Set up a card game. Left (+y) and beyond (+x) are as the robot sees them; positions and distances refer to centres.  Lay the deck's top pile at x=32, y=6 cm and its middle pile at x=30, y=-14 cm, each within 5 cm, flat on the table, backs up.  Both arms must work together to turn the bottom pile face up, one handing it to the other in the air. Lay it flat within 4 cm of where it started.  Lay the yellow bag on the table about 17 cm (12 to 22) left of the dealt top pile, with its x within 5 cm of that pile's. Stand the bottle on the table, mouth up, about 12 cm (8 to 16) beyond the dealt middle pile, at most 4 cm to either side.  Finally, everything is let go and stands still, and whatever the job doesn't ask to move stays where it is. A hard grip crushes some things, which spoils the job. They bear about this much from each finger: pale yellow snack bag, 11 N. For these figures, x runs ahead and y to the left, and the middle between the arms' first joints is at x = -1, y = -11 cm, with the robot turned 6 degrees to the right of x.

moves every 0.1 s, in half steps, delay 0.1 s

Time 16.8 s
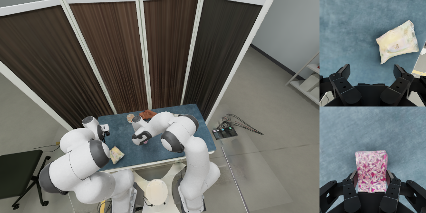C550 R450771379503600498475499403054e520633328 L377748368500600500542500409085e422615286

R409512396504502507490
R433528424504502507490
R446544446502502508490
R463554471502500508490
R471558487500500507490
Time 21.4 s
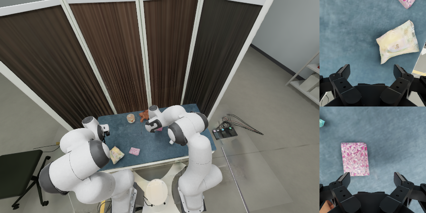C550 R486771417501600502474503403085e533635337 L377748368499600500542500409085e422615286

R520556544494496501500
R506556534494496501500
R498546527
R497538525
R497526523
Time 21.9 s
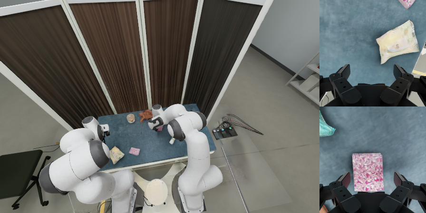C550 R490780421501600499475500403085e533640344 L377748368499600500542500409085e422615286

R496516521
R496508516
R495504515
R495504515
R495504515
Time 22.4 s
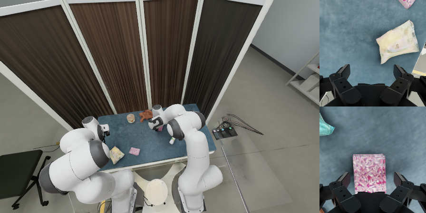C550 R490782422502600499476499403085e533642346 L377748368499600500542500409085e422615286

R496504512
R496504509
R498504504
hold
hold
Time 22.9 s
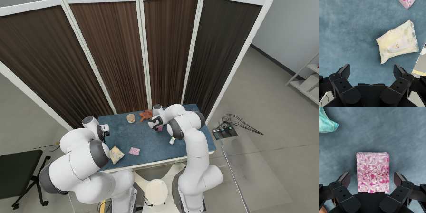C550 R490782424500600499476499403085e533643346 L377748368499600500542500409085e422615286

hold
hold
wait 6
R499498498500500500460
R499498498500500500460
R499498498500500500464
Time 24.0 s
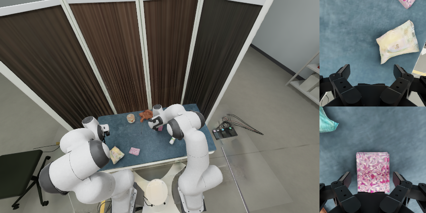C550 R490782424500600499476499403072e532643347 L377748368499600500542500409085e422615286

R499498498500500500473
R499498498500500500483
R499498498500500500491
R499498498500500500491
R499498498500500500491
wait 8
R500482488
R501466478
R499444449
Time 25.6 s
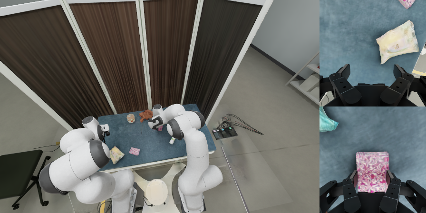C550 R489781424500600500476500403054e533641345 L377748368499600500542500409085e422615286

R499426421
R499432383
R500442357499504498490
R500464331
R502480319
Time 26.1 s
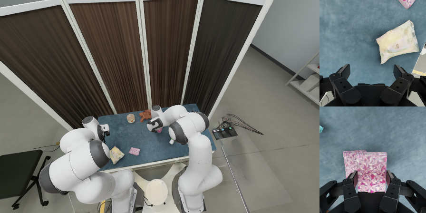C550 R486771407499600499477499403054e534632334 L377748368499600500542500409085e422615286

R503490313
R504492315
R505502335502506499490
R507510353502506499490
R506526391503506501490
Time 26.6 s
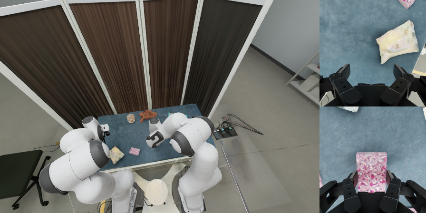C550 R485772375500600498476498403054e534624320 L377748368499600500542500409085e422615286

R506538421
R506542452
R504546472
R501544486
R500542493
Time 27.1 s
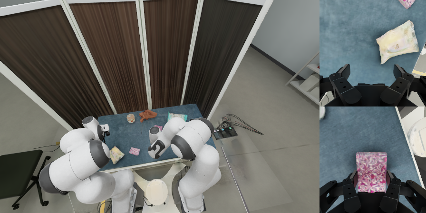C550 R485778363499600499475499403054e533623318 L377748368499600500542500409085e422615286

R500536496
R499528498
R498520501
R498516501
R498514504
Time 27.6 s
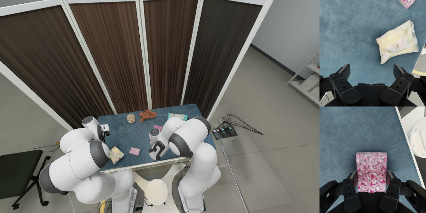C550 R486781362499600499474499403054e531624320 L377748368499600500542500409085e422615286

R498512504
R498514504
R498512504
R498510504501500497516
R496506505499500498516
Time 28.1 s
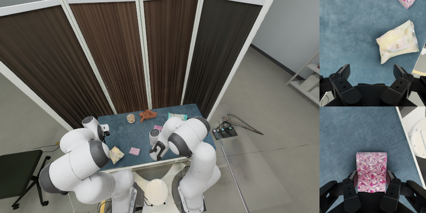C550 R486782362500600499474499403054e530625321 L377748368499600500542500409085e422615286

R496502505500500500516
R497500502500500500508
hold
hold
hold
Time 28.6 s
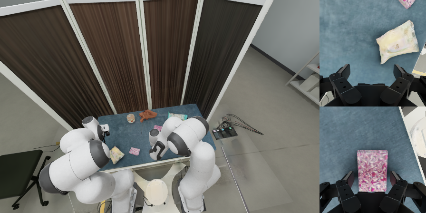C550 R485783363500600500474500403070e530625321 L377748368499600500542500409085e422615286

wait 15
R502482508
R503464520
R501440548
R499418575500498500500
R497422610500494500515
R496434631499492503515
R494460651498492501511
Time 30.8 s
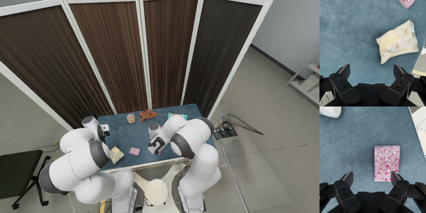C550 R486772377501600501474501403083e534624320 L377748368499600500542500409085e422615286

R492482664497492502500
R490502672495490503500
R487516679494490501500
R487536663494490501500
R483548649494492501500
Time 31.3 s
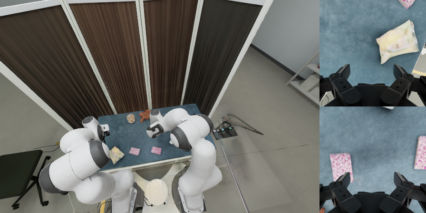C550 R487768406501600502478502403085e534629330 L377748368499600500542500409085e422615286

R483562614495492503500
R485568587495492503500
R487566559497494502500
R489560544497494502500
R491546536
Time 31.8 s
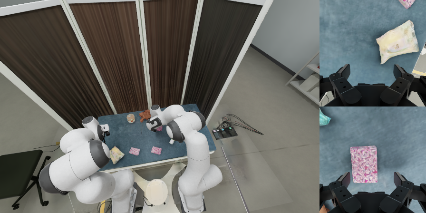C550 R485779419501600499479499402085e531639343 L377748368499600500542500409085e422615286

R493534530
R493522527
R494514525
R496506524504494502500
R495504522504494502500
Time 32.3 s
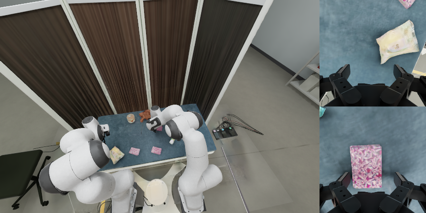C550 R485784421501600498479498402085e530644346 L377748368499600500542500409085e422615286

R495502519504496502500
R495502519
R495502519
R494502518
R496504512
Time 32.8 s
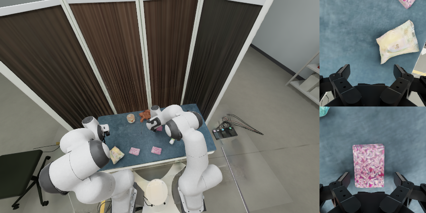C550 R485783423500600499480499402085e530644347 L377748368499600500542500409085e422615286

R497504507
hold
hold
hold
hold
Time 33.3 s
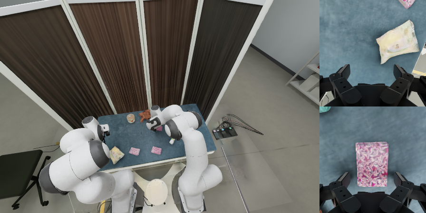C550 R484784424500600500481500402085e530645347 L377748368499600500542500409085e422615286

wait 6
R502498499500500500460
R501498497500500500460
R501498497500500500464
R501498497500500500473
R502500499500500500483
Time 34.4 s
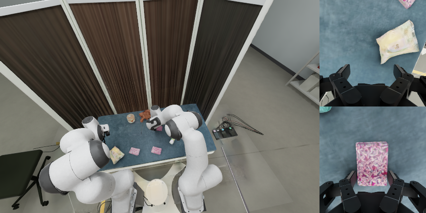C550 R484783423500600500481500402054e530645347 L377748368499600500542500409085e422615286

R503504501500500500491
R503506501500500500492
R502504499500500500492
R499504498
R499504498
R499504498
R499504498
R499504498
R499504498
R499504498
R499504498
R499504498
R499504498
R499504498
R499504498
R499504498
R499504498
R499504498
R499504498
R499504498
R499488498499500503490 L521496508503500489500
R499472498499498505490 L543494516506502480500
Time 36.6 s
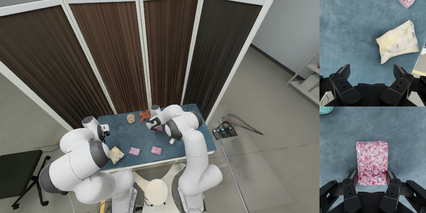C550 R485783424500600500481500402053e531644347 L377748368500600500542500409085e422615286

R498442497499496514490 L585486532512504462500
R499412494499496526490 L620478547515508448500
R499386487499494540490 L639470556517510440500
R503370477500492549490 L646466559519510435500
R505368466501490560490 L644464560519510435500
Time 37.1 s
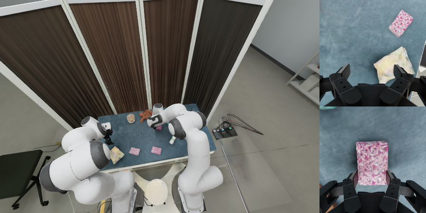C550 R482774425482598499484496401053e539640345 L397746375529595509538497408085e422615287

R507374458501488567490 L641466562520510434500
R507384454503486571490 L639470563519510435500
R506390452504484572490 L637474564519510435500
R501392452504484572490 L637476567519510435500
R493392450503482573490 L635476568519510435500
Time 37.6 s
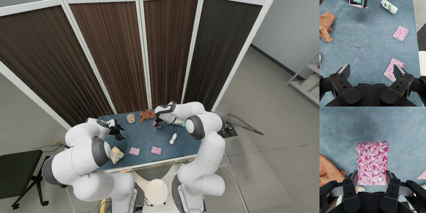C550 R483756420440580499492493401053e559633339 L425739385566573517531495405085e422616293

R487388452502480576490 L634476570519510435500
R481388453503480578490 L633476571519510435500
R478388457503480582490 L633478571520510434500
R478388460503480585490 L635480572522510435500
R478392464502482581490 L625484567519510439500
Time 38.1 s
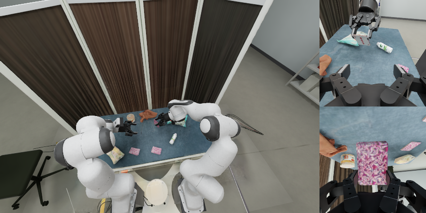C550 R484740413412546492505493400053e575634336 L451733395591537520523496403085e421620308

R480396470502486576490 L616486563516510446500
R480404479504488568490 L594488555514508454500
R482410485504490561490 L577488549513506459500
R483418492504492549490 L558490542511504468500
R485424495503492543490 L546490533508502474500
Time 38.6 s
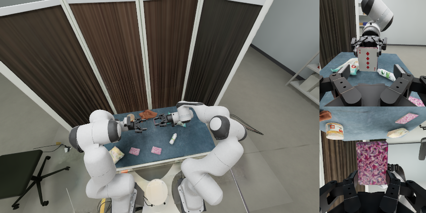C550 R482730408402514487513496401053e588641338 L469731403598509517517498401085e422627324

R489434497504494533490 L530492526506502482500
R492440498504494526490 L521492520505500485500
R496446500503496520490 L512492516504500491500
R496450500503496517490 L509494511502500492500
R497452499502496515490 L506494510503500493500
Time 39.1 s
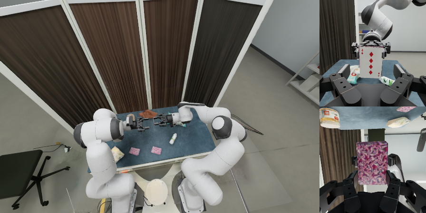C550 R482727408401506485514498401053e591645339 L472731405599503516516499401085e422630328

R496452498502496515490 L507494507503500493500
R496454498501496513490 L507496507501500495500
R497462499502498511490 L507496507501500495500
R500476500501498506490 L505498509
R500488500 L504500507
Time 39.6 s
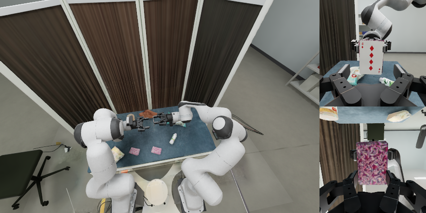C550 R481722408401500484516500401053e592645339 L473730406599501516516499401085e422631329

L502500503
hold
hold
hold
hold
hold
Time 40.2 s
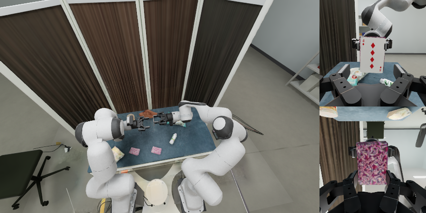C550 R481721408401500484516500401053e592645339 L473730406599500516516500401085e423631330

hold
hold
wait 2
L511500498500500500491
L520500502500500500491
L535502504500498500494
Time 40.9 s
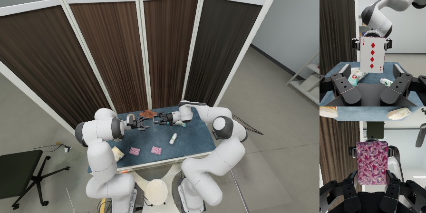C550 R481721408401500484516500401053e592645339 L474730406599500516516500401076e423631330

L545506505
L545508505
L540514504
L528518504
L516518504
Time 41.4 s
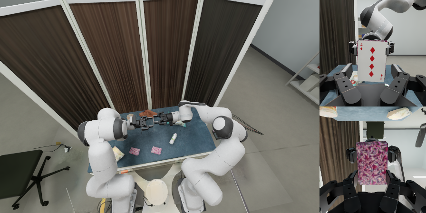C550 R481721408401500484516500401053e592645339 L481729407599498515515500401076e425632330

L509518504
L505516504
L505516504
L504512502
L502506499
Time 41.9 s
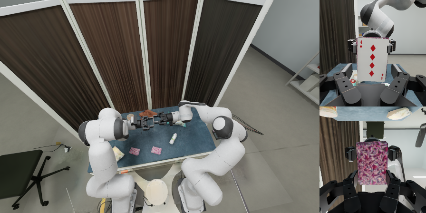C550 R481721408401500484516500401053e592645339 L482731408599500516516500401076e426632331

L497502499
L496500500500500500469
L496498500500500500469
L497498499500500500472
L501500497500502500481
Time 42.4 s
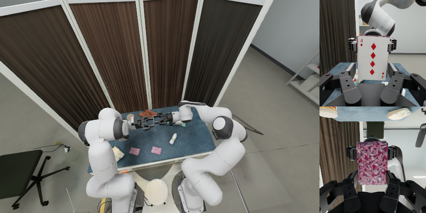C550 R481721408401500484516500401053e592645339 L482731408599500517517500401055e426632331

L501498497500502500491
L502498499500502500492
L502498499500502500492
L502498499500502500492
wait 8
R499500498500500500522
R499500498500500500522
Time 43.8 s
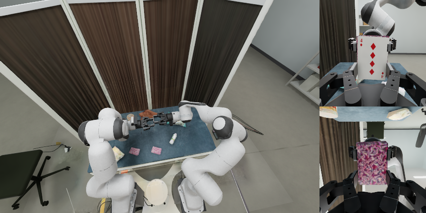C550 R481721408401500484516500401054e592645339 L482731408599500517517500401053e425632331

R499500498500500500521
R503500501500502500512
R505500501 L494502501
R507500503 L493502500
R507500503 L493502500
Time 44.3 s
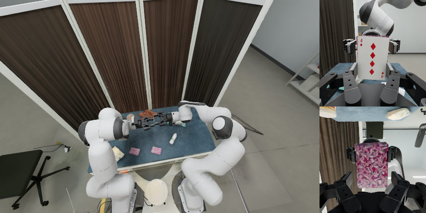C550 R480721407401500483517500401075e592645339 L483731408599500515515500401053e426632331

R507500503 L495502499
R504500502 L495502499
L496502498
hold
hold
